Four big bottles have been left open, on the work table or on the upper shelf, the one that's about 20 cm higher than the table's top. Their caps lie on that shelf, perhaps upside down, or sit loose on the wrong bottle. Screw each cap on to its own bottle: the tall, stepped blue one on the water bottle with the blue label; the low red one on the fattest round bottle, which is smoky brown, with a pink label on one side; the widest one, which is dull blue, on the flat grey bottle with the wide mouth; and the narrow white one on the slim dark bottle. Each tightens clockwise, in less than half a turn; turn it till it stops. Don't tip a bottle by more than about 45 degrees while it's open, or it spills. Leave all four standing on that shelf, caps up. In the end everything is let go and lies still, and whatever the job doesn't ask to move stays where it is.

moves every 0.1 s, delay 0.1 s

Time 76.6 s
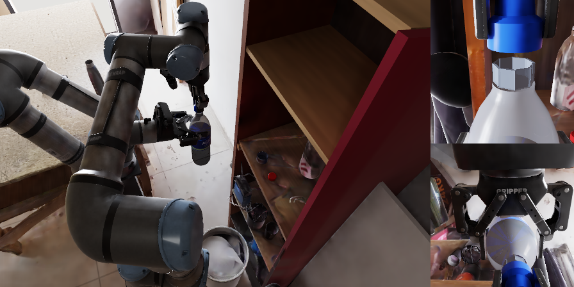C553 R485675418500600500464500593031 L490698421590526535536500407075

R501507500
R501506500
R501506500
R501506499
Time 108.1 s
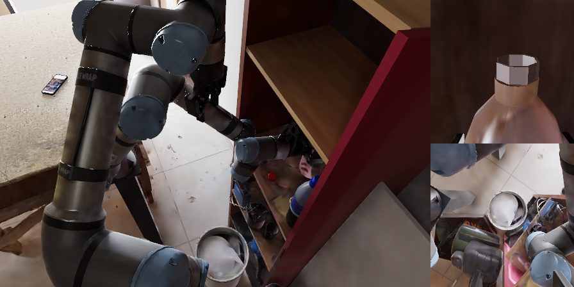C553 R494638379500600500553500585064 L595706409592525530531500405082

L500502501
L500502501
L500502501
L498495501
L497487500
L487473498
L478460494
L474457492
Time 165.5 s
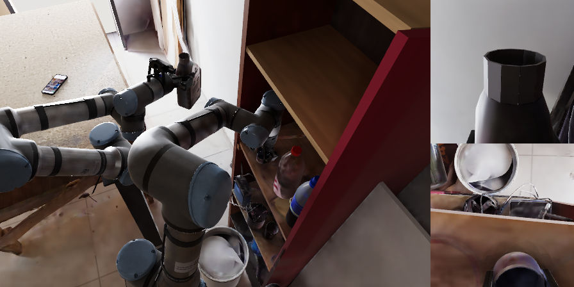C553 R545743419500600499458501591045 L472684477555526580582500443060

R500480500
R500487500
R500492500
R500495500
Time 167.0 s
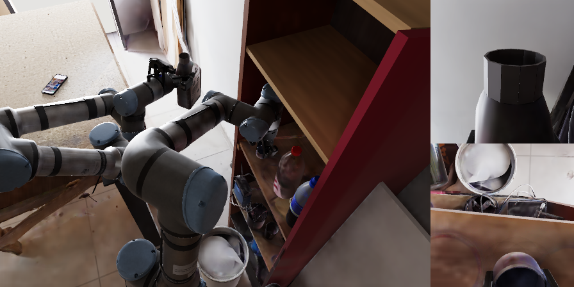C553 R541736419500600500458500591045 L472684477555526580582500443060

R408459465
R419466466
R443478473
R465488482
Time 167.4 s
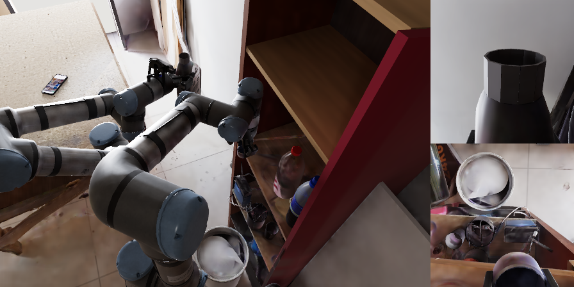C553 R521726411500600500458500591045 L472684477555526580582500443060

R482495489
R491499494
R496501497
R498501498
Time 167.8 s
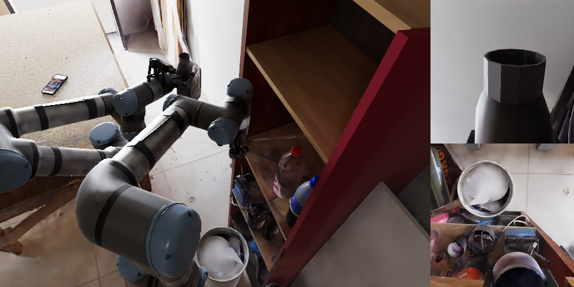C553 R516725409500600500458500591045 L472684477555526580582500443060

hold
hold
hold
hold
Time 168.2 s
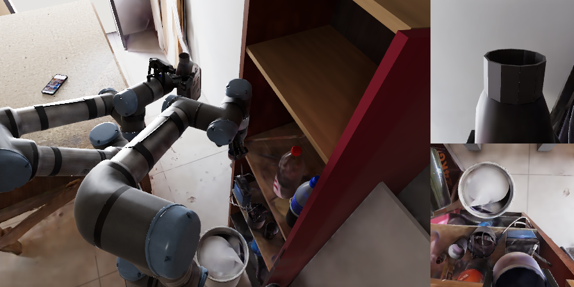C553 R516725409500600500458501591045 L472684477555526580582500443060

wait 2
R500496505
R497482515501499500490
R492462530501497500490
R484439545500496501490
R474416558500494501490
R464397565500493500490
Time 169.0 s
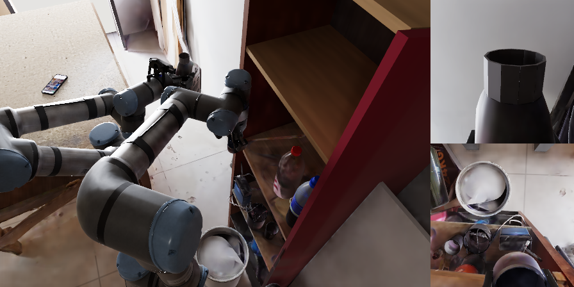C553 R514715416500600500455500590045 L472684477555526580582500443060

R469415551500495500490
R462407549500494500490
R456401544500494500490
R448392540500493500490
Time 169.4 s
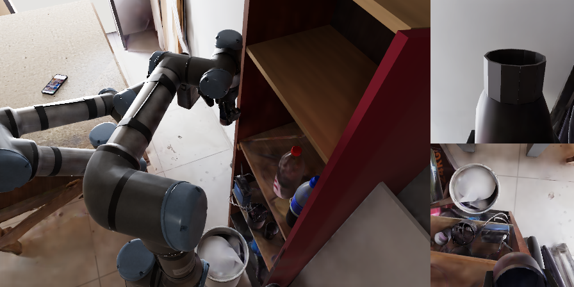C553 R504689431500600500450500587045 L472684477555526580582500443060

R457414529500494500490
R455416522500494500490
R457423515500495500490
R460430510500495500490
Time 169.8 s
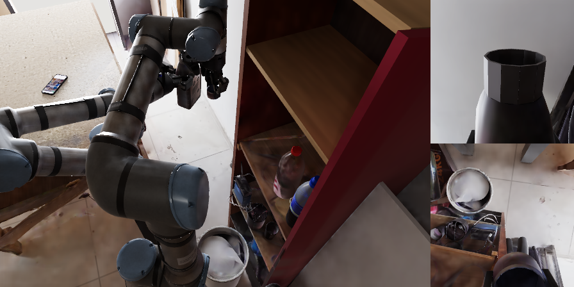C553 R495670437500600500446500584045 L472684477555526580582500443060

R467443506500496500490
R477462503
R486477501
R492488501
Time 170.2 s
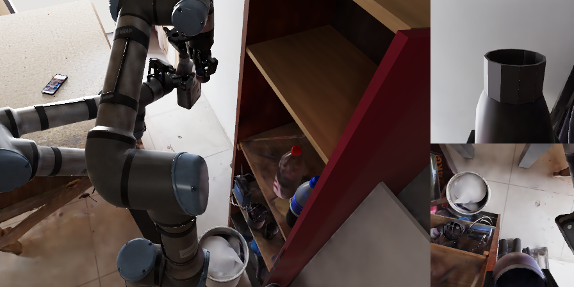C553 R488658439500600500444500583045 L472684477555526580582500443060

R496494500
R497497500
R498498500
hold
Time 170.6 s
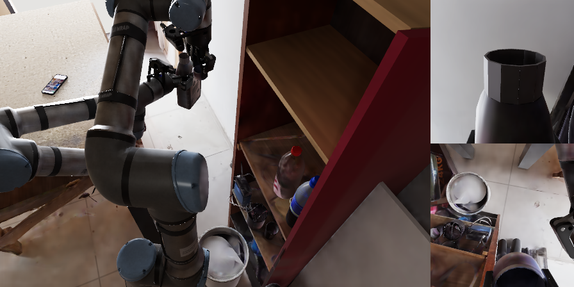C553 R487656439500600500443500582045 L472684477555526580582500443060

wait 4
R498500508500498500490
R490499529500492500490
R479500557500484500490
R466502583500476500490
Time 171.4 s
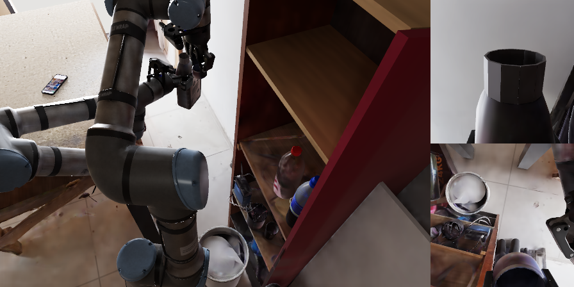C553 R485656442500600500441500581045 L472684477555526580582500443060

R456507598500471500490
R452511598500470500490
R457512581500474500490
R469510556500482500490
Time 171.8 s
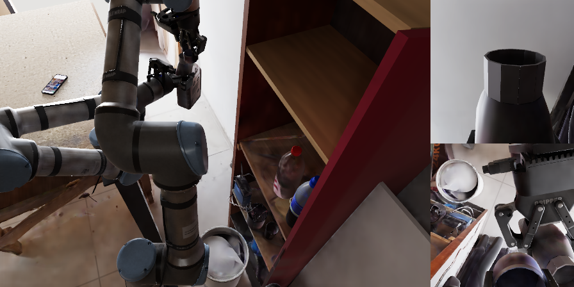C553 R475657465500600500424500565045 L472684477555526580582500443059

R481508533500489500490
R490505517500494500490
R495503508
R498501504
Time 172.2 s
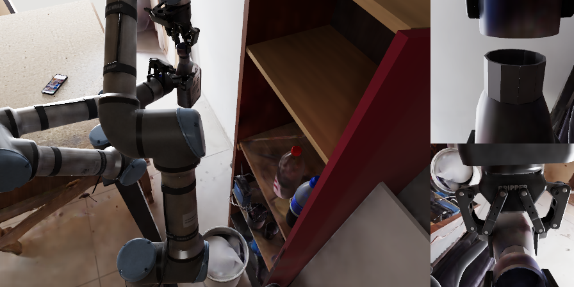C553 R470659473500600500418500557045 L472684477555526580582500443059

R499501502
hold
hold
hold
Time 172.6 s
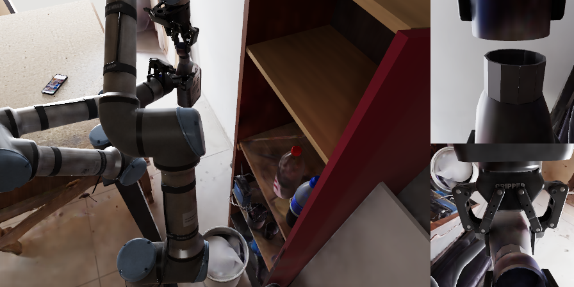C553 R470659473500600500418500557045 L472684477555526580582500443059

hold
L501500501500500499490
L502500501501500497490
L503499501501501496490
L503500501501500495490
L503500501501500496490
hold
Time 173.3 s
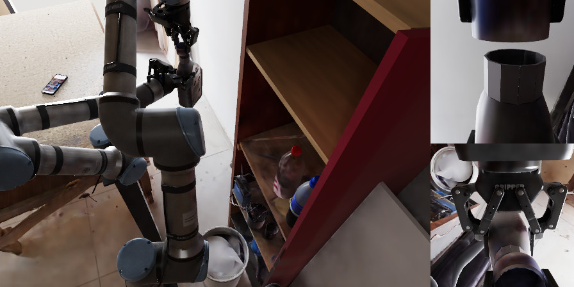C553 R470660474500600500418500557045 L473684477556523580582498443059

hold
hold
hold
hold
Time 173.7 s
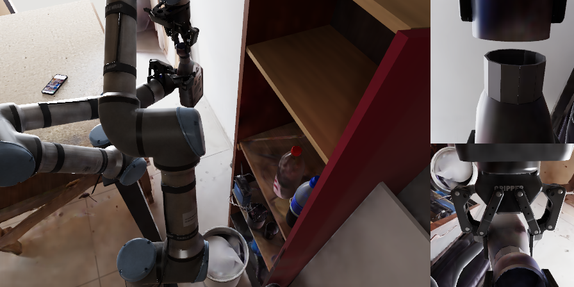C553 R470659473500600500418500557045 L473684477556522580582497443059

hold
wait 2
R501503500
R502506500
R503506500
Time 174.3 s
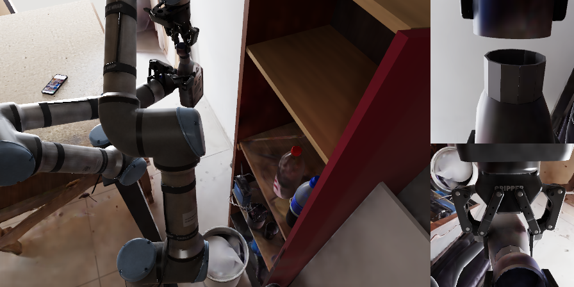C553 R470660473500600500418500557045 L473684477556522580582497443059

R503508500
R503508500
R502508500
R501509500
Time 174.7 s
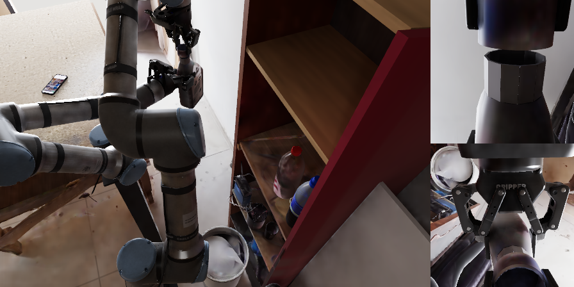C553 R471661473500600500418500557045 L473684477556522580582497443059

R501508501
R500508501
R500508501
R500507500
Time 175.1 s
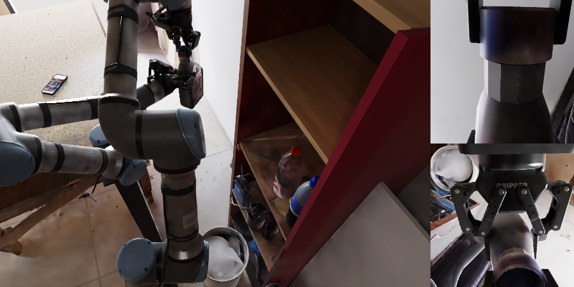C553 R471663473500600500418500557045 L473684477556523580582497443059

R500508500
R500508500
R500500500
R500500500 L500498500500500500460
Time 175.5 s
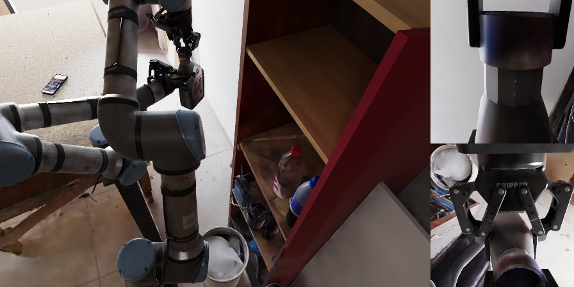C553 R471664473500600501418500557045 L473684477556523580582497443057

L499498500500500500460
L499499500500500500460
R500502501
R500502501
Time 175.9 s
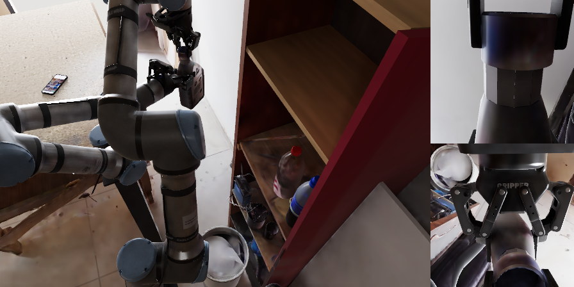C553 R471663473500600500418500557045 L473684477556522580582497443057

R500502501
R500504501
R500505501
R500506501
R500506501
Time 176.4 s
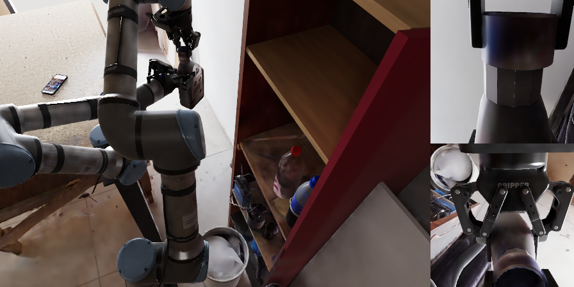C553 R471663473500600500418500557045 L473684477556523580582497443057

R500506500
R500500500
hold
hold
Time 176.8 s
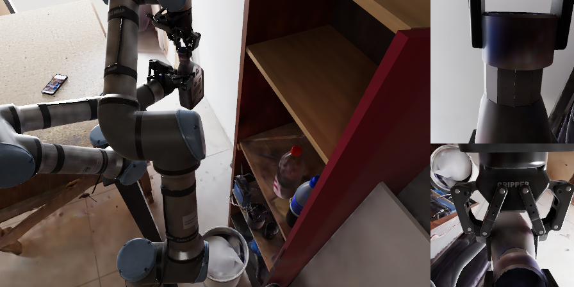C553 R471663473500600500418500557045 L473684477556522580582497443057

hold
hold
hold
hold
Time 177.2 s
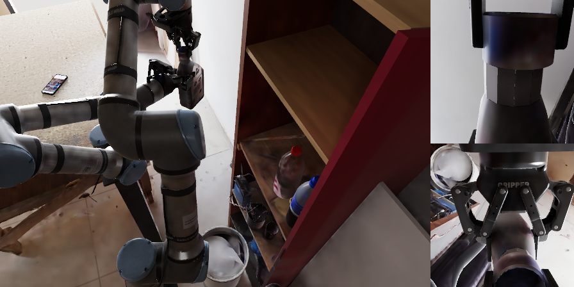C553 R471663473500600500418500557045 L473684477556522580582497443057

R500503501
R500504501
R500505501
R500506501
R500506501
R500506500
R500500500
hold
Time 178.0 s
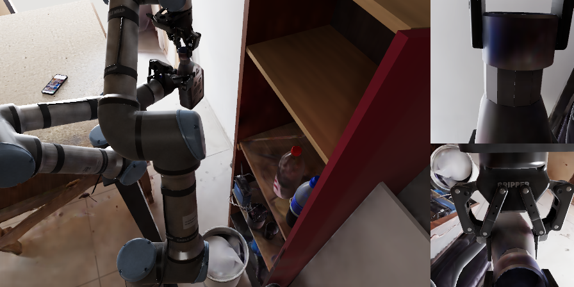C553 R471664473500600501418500557045 L473684477556523580582497443057

R500499500
hold
hold
hold
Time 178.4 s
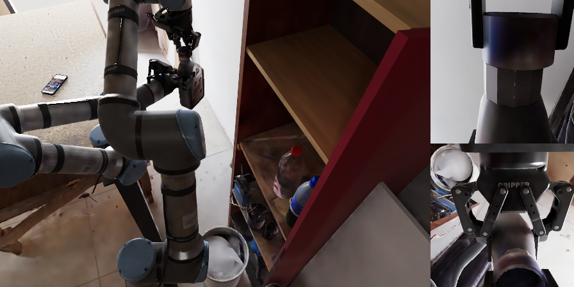C553 R471663473500600500418500557045 L473684477556522580582497443057

hold
R500502501
R500503501
R500504501
R500505500
R500506500
R500506500
